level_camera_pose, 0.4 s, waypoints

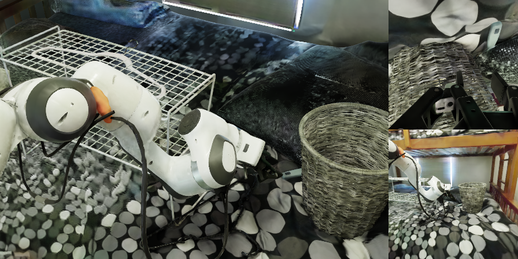R 221 836 888, 68 69 27, -15 -23 96, 41. Camera 968, 0 62 79, 100 0 0
R555709472568569527485477596041

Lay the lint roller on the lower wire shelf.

R559726487563571532457498590042
